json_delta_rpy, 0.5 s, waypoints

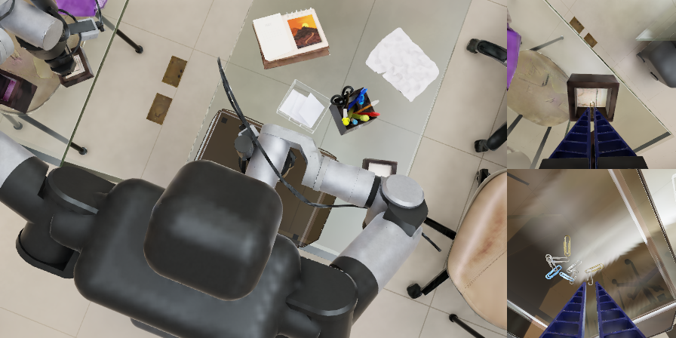R 216 -68 28, 1 0 -100, 81 -58 1, 16. L 288 498 61, 0 0 -100, -69 -72 0, 7. Camera 109 -67 1408, 7 3 -100, 36 -93 -1

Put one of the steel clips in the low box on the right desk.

{"right": {"position": {"x": -1.3, "y": -0.2, "z": -4.9}, "rotation": {"roll": 0.1, "pitch": 0.0, "yaw": 0.1}, "grip": 0.14}, "left": {"position": {"x": 2.0, "y": 3.5, "z": -10.2}, "rotation": {"roll": 0.1, "pitch": 0.1, "yaw": 0.0}, "grip": 0.05}}
